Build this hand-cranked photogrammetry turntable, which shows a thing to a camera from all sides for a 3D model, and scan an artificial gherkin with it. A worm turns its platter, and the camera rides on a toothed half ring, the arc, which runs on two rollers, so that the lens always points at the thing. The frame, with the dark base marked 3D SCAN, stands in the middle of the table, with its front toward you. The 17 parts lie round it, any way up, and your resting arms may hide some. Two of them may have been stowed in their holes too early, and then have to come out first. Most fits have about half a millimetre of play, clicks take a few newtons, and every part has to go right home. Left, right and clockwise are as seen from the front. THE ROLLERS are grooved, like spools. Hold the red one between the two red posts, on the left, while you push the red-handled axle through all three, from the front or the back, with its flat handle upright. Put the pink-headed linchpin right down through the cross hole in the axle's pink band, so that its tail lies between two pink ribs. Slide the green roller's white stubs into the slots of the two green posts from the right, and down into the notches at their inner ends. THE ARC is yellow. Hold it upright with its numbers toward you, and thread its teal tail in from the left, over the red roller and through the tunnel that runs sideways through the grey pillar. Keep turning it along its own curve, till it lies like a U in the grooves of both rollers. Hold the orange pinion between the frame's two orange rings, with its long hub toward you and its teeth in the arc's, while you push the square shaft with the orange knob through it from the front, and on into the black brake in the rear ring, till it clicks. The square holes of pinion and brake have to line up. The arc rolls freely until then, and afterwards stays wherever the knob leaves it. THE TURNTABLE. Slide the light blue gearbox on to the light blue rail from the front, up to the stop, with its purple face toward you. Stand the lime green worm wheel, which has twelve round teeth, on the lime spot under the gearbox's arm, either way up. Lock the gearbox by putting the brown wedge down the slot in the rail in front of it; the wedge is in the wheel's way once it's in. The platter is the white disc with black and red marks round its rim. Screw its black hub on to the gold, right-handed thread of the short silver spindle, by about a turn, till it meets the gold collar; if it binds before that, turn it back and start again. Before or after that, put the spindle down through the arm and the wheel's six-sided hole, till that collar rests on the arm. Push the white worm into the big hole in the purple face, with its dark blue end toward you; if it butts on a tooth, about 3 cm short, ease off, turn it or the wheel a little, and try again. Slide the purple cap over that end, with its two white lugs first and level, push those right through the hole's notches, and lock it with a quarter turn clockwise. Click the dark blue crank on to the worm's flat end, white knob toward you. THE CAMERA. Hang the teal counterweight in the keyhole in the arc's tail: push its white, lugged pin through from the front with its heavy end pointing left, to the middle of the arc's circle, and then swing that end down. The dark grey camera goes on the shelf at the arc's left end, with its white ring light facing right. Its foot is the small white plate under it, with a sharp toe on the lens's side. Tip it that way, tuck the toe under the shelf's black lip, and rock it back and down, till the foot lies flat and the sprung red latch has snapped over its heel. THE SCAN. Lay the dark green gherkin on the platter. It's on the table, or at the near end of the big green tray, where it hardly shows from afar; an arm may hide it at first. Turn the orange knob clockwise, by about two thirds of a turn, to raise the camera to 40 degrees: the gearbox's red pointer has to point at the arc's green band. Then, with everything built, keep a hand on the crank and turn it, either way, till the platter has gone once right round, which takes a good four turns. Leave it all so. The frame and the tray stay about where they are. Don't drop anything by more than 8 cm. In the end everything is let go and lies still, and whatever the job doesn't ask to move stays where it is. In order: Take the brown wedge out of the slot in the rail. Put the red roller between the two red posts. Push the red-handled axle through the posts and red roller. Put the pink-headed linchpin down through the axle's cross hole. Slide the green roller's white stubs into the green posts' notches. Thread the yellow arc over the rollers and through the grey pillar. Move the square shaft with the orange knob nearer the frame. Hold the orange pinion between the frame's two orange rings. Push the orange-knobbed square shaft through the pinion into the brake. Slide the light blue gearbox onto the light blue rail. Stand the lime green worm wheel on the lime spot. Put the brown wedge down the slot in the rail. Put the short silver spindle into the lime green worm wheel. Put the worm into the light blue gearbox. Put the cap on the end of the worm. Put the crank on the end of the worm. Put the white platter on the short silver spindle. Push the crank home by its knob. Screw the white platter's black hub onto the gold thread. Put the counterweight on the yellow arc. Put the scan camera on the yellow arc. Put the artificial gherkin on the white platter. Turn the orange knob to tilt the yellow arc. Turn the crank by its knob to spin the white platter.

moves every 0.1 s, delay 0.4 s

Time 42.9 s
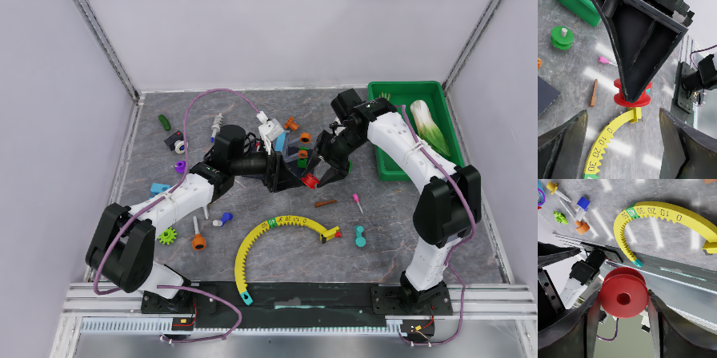C561 R520693356444582490579549463043 L512689357595527517529449419070

R499499502 L507498497501503501500
R499499503 L505498498
R499499503 L505498498
R499499503 L505497498502503500500
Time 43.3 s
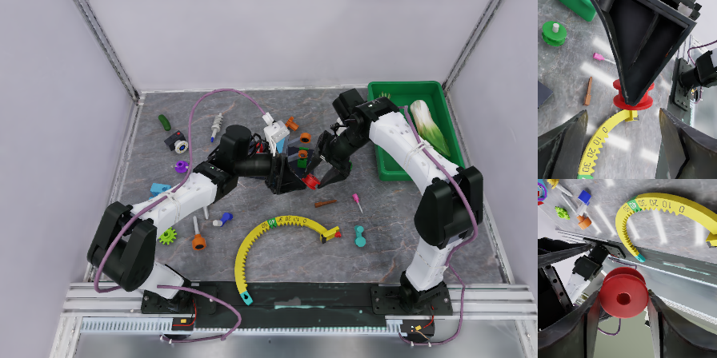C561 R520692355443581489578550462043 L514689355595529514528448419070

R499500502 L505496498502503499500
L504497498501503499500
L503499498
L502499498
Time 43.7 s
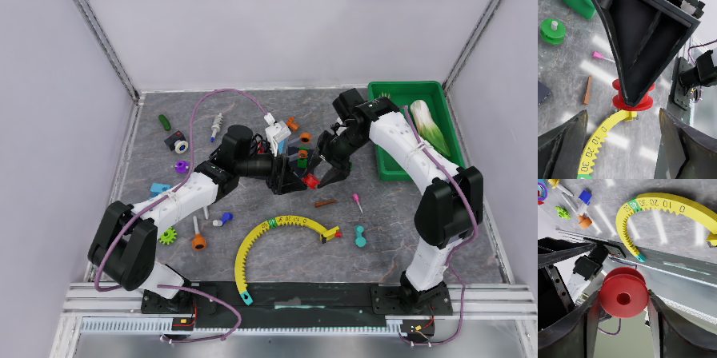C561 R520691356443581490578550462043 L514690355594530514529448420070

L501499497
L501498497
L500498498
L500498499
